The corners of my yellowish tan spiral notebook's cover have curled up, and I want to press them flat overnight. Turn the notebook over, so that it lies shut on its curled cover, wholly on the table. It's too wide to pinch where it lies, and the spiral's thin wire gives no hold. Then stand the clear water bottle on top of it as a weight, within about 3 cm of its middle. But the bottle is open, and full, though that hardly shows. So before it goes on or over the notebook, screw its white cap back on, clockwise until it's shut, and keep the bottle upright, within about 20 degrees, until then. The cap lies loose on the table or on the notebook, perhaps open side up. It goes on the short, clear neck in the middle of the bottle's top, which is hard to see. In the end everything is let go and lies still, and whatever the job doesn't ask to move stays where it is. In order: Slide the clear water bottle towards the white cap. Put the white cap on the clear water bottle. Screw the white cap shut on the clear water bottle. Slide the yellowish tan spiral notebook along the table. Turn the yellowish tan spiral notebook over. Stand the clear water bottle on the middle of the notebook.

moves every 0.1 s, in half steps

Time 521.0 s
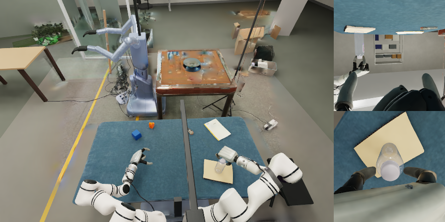C548 R591762376499600501429499571050e618659319 L463773391593525526473500596094e401703316

R504448500
R534436504
R558440504
R566458504
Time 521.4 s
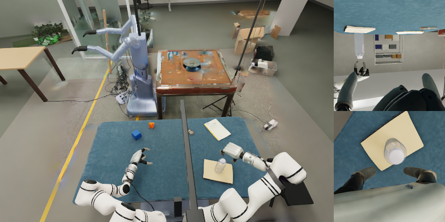C548 R597751377498600501430498571050e616653316 L463773391593525526473500596094e401703316

R548474503
R534486500
R528488500
R522490499
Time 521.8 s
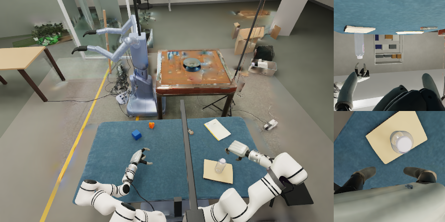C548 R604747378499600501429499571050e616652315 L463773391593525526473500596094e401703316

R520492499
R516492499
R516494499
R516494499
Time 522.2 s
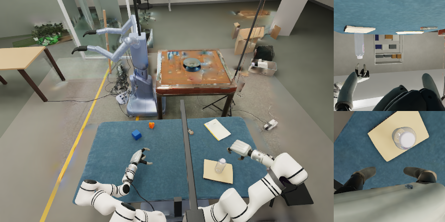C548 R607746378499600501429499571050e616652315 L463773391593525526473500596094e401703316

R516494499
R510498499
R504500498
hold
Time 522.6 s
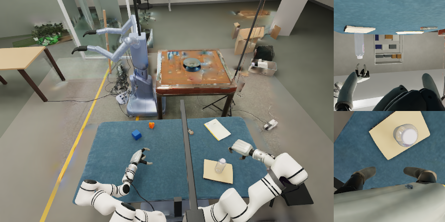C548 R608745378500600501429499571050e616652315 L463773391593525526473500596094e401703316

hold
hold
hold
hold
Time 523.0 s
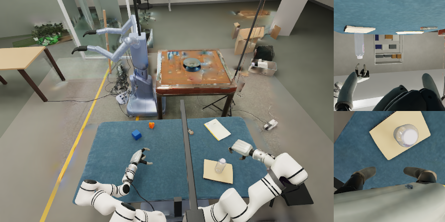C548 R608745378500600501429499571050e616652315 L463773391593525526473500596094e401703316

hold
hold
hold
hold
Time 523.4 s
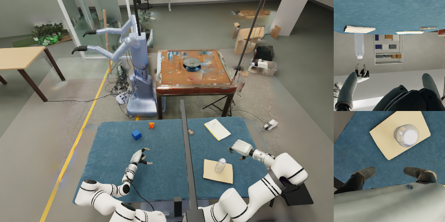C548 R608745378500600501429499571050e616652315 L463773391593525526473500596094e401703316

hold
hold
hold
hold
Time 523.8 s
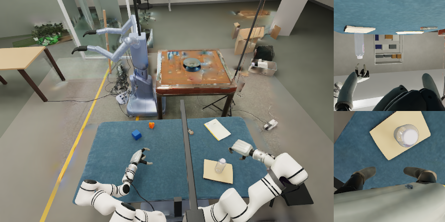C548 R608745378500600501429499571050e616652315 L463773391593525526473500596094e401703316

done
